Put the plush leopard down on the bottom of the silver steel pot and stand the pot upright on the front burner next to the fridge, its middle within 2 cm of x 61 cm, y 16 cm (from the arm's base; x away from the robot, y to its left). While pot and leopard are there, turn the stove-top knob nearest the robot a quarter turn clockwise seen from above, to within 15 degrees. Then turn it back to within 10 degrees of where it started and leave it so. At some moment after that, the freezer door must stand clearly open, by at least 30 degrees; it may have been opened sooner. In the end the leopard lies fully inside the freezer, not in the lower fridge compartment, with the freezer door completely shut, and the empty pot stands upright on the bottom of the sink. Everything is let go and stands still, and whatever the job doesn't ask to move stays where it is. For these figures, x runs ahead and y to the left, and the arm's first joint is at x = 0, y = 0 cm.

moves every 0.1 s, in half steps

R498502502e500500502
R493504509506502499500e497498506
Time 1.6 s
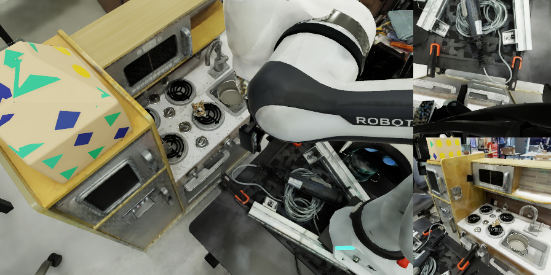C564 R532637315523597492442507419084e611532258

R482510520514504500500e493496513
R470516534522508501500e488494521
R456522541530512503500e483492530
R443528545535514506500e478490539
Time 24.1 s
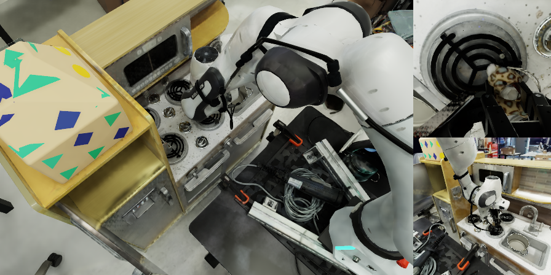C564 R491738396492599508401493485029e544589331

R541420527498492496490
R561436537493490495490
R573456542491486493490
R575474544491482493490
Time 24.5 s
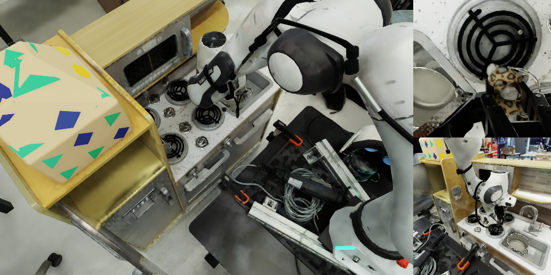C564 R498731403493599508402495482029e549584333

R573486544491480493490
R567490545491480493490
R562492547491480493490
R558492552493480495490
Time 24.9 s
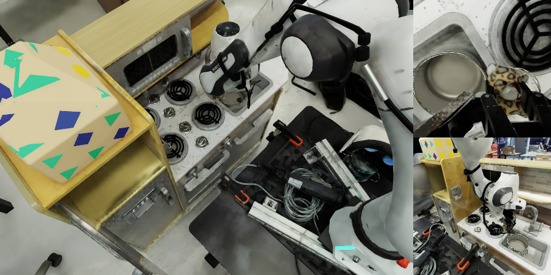C564 R510731410496600505403498475029e555584337

R554494554493480495490
R535496540494484497490
R531500539494486497490
R524502535494486497490
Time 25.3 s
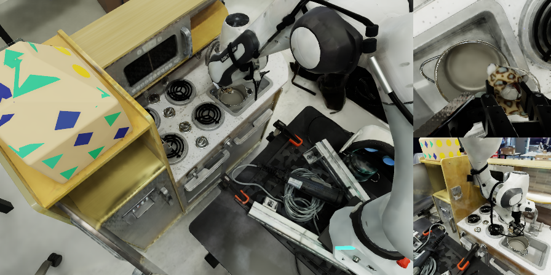C564 R518730416498600503405499470029e560584340

R524504533496486496490
R520504530496488496490
R517504528496490498490
R513502525496490498490
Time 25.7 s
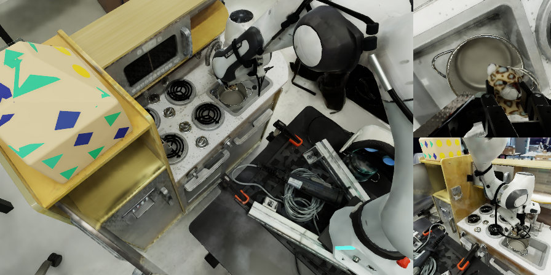C564 R522731419499600502406500467029e562586342

R511502523496490498490
R510500521496490498490
R508500519496490498490
R508500519496492498490
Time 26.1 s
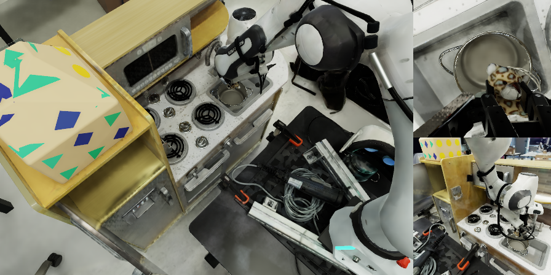C564 R525731421499600502406500465029e563586343

R506500517496492498490
R502500514496492498490
R499500512496494498490
R497500508496494498490
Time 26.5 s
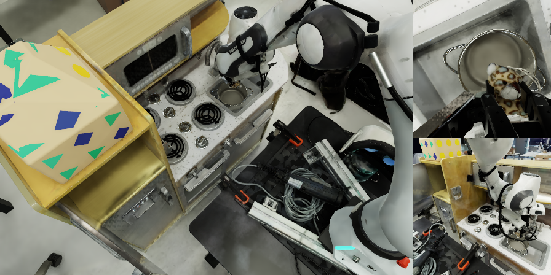C564 R526731422500600501407500464029e564587344

R497500508496494498490
R497498506496494498490
R497498508496494498490
R497498508
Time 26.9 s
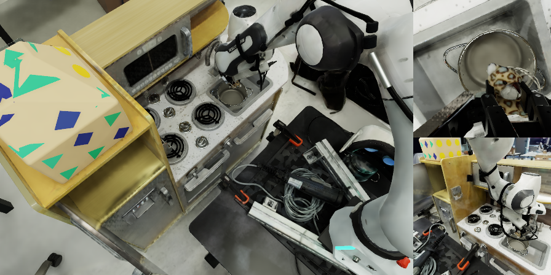C564 R526731423500600500407500462029e564588344

R497500506
hold
hold
hold
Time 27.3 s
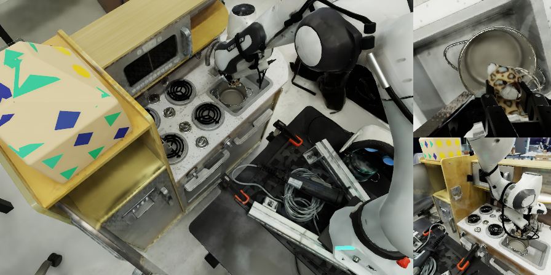C564 R525731423501600500408500461029e564589344

hold
hold
hold
hold
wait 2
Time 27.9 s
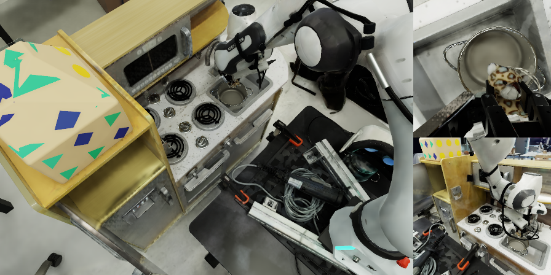C564 R525731423500600499408500461029e564589344

hold
R504524500
R508550499
R508576501
R509594505
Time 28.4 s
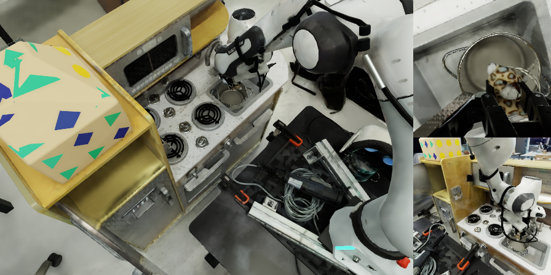C564 R527737422501600498408500462029e563592345

R503576512
R498572514506500503490
R494562517506500503490
R492558517506500503490
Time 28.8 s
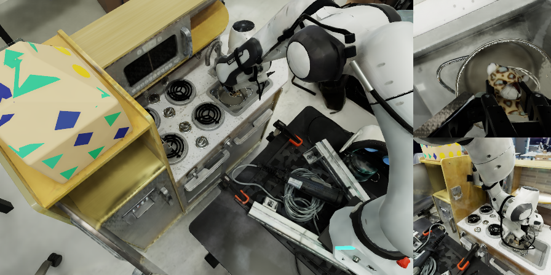C564 R528747422501600498408500462029e563600346

R492548515
R494542515
R494536515
R496532515
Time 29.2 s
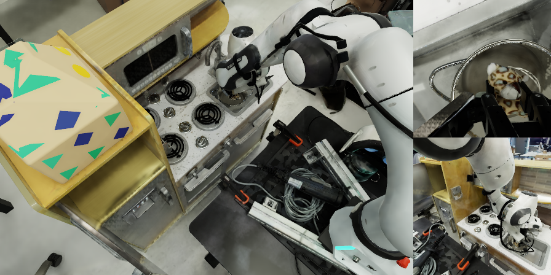C564 R527752422501600498408500462029e563606347

R495530513
R495530511
R495528511
R495528511
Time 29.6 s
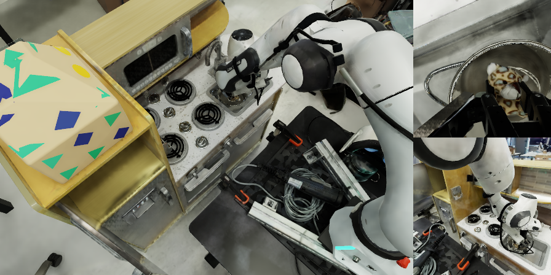C564 R527755422501600498408500462028e563609347

R495522511
R497518510
R497512510
R497508510504500502523
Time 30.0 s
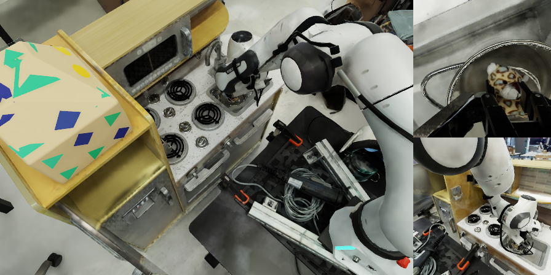C564 R527757422501600498407500462028e563611347

R497506510504500502523
R497506508504500502523
R499508506504498502517
R500506504502498500508
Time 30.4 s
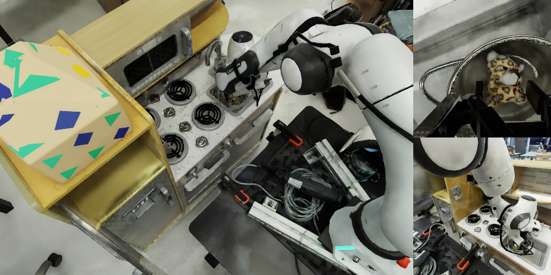C564 R527757423500600499408499462052e563611347

R500504502
hold
hold
hold
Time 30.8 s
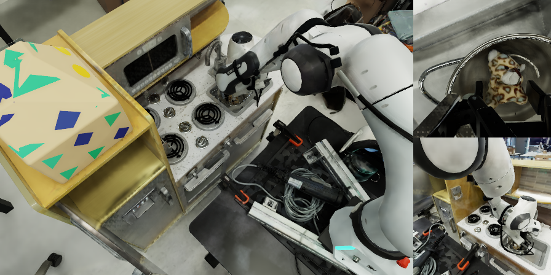C564 R527758424500600500408500461052e564611347

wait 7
R502466498
R502432498
R507410505500486504474
R515396506499472506474
R527410511495458511476
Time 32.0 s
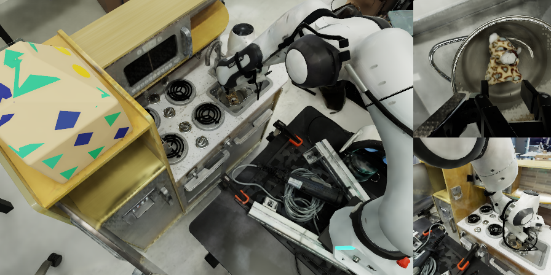C564 R525749428497600502411498455036e566607348

R538430514493450513485
R535456504495462509494
R533476504495464507500
R524488499497468506500
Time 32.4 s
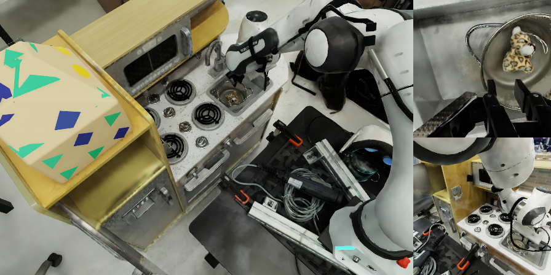C564 R531743432492600500421493440025e574603351

R514490500497468506500
R513492507497472506500
R511494507496478504500
R509496509498480504500
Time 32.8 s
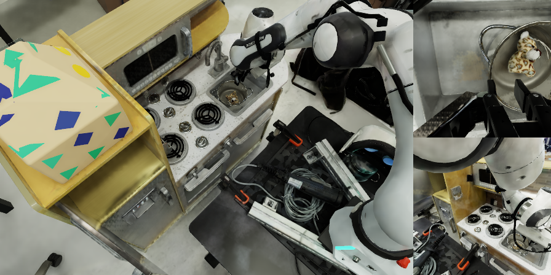C564 R533742433489599497428491431025e578603352

R507500511498480504500
R505502511498480504500
R508504513498480504500
R505504509498484502500
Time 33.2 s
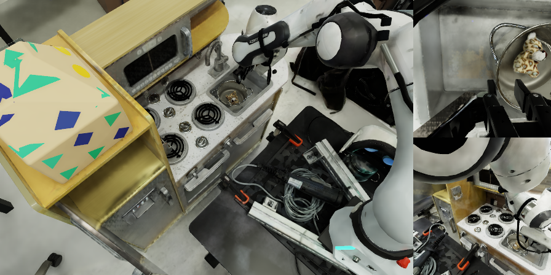C564 R535742435488599496433489426025e580604353

R503504506500488502500
R498502502500492502500
R496502498500494502500
R496500498500494500500
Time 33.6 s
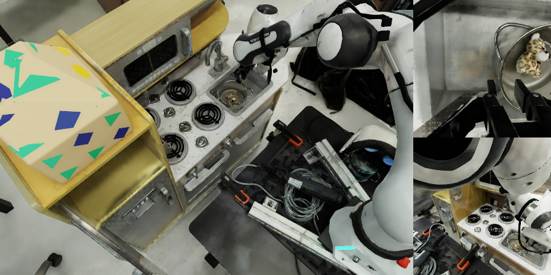C564 R535742436488599496435489425025e581605353

hold
hold
hold
R500522498
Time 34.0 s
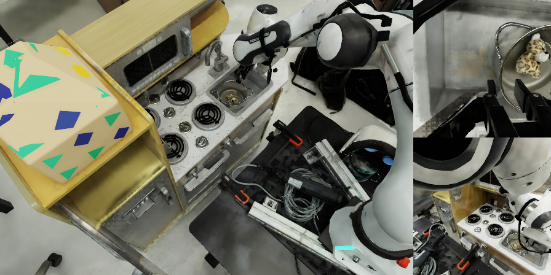C564 R535742436488599496437489423025e581606353

R500542500
R498560500
R498570502
R496556504
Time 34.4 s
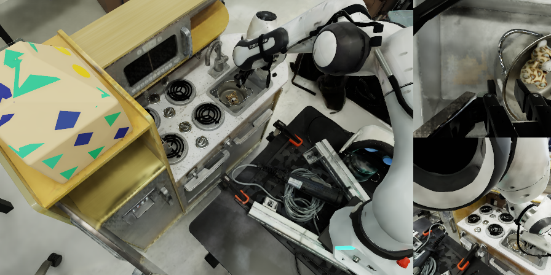C564 R535750434487599495437488423025e581611353

R495538507
R495518511502500500474
R495506511502500500474
R495500509502500500477
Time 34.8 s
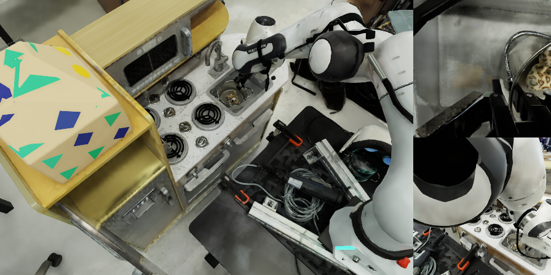C564 R535754435487599495437488423010e580616353

R496498504502500500486
R496500502500500498493
R496498502500500498493
R496498502500500498493
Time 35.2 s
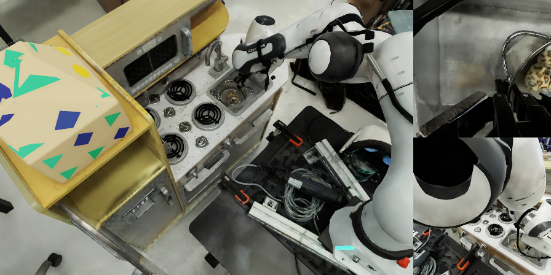C564 R535753435487599495437488423007e580616353

R498500500
hold
hold
R504500502
R504468502
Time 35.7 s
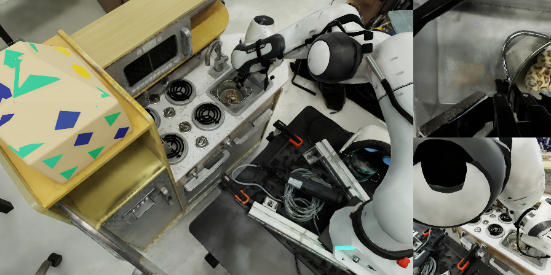C564 R534753435487599495437488423007e580616353

R504436502
R504398500
R505368493
R508362483
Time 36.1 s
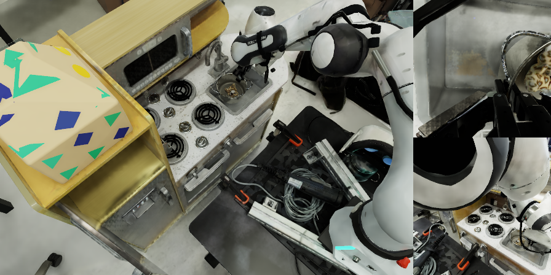C564 R533743439487599497438490422007e580610353

R509366475
R511404469
R512442464
R512472462496504502493
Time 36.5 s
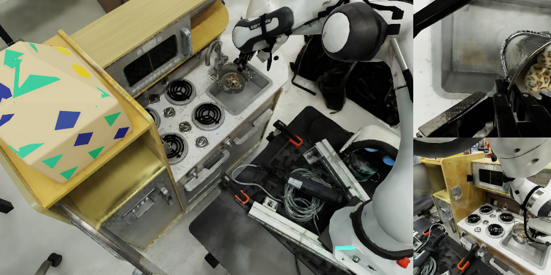C564 R534730439489599497438490422007e581598352

R508488465496504502493
R507490471
R501486478
R502486482
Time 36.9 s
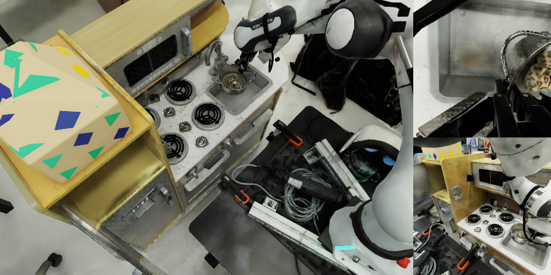C564 R534729438488599496437489423007e582596352

R502492482
R502502482
R502508484
R501510490
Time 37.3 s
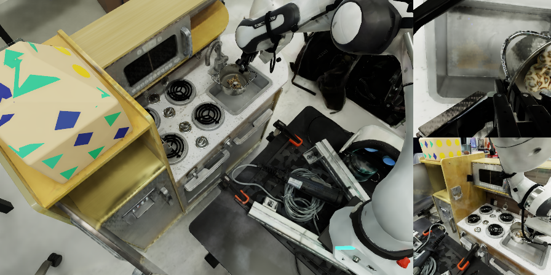C564 R535728435487599496437489424007e583593352

R500508498
R500504504
R499502508
R499502508
R499502506
R499502506
R499502506
R499502506
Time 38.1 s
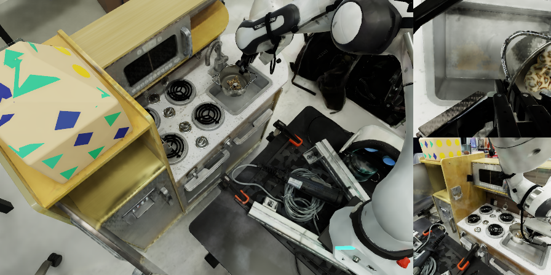C564 R535728435487599496437489423007e583593352

R498502504
R498504502
R500504502
R500506500
R489498477498502500493
R478492452498506500493
R466484429500510500493
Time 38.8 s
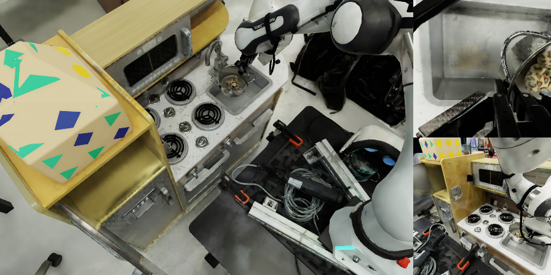C564 R533729434486599496435488425007e583593351

R460476410500512498493
R460468400500512498493
R462462396500512496493
R466462397500514496493
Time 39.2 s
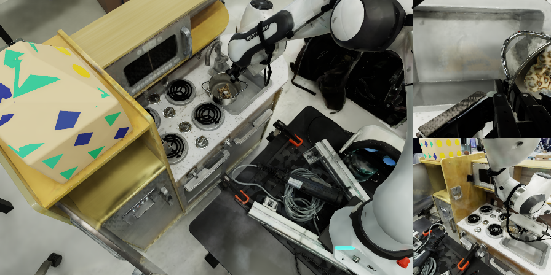C564 R524728422486599496431487429007e579587349

R468464399500514496493
R467470401502514496493
R467474403502514496493
R465478407502516496493
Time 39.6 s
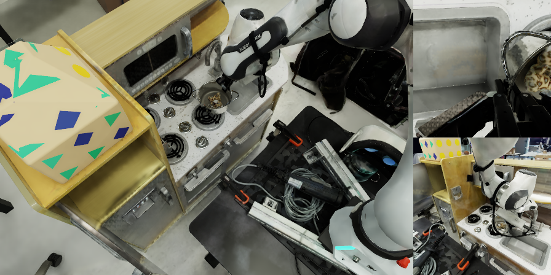C564 R515726410485599496427487433007e575581346

R465480409502516496493
R464480414502516496493
R464478416502516496493
R464478418502516496493
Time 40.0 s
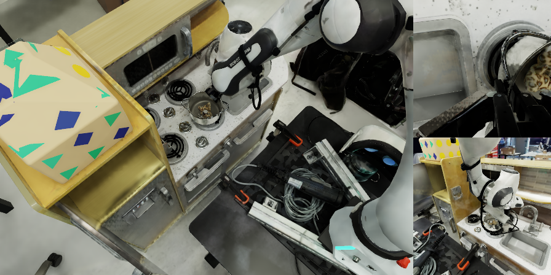C564 R507726398486599497422487439007e569578342

R464478418502516498493
R465478419504516498493
R465480419504516498493
R463480422502516496493
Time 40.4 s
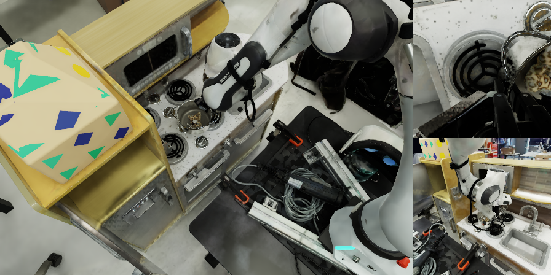C564 R498726386486599498418487444007e562576337

R459480424502516498493
R456480429502518498493
R454482431502518498493
R452486435502518498493
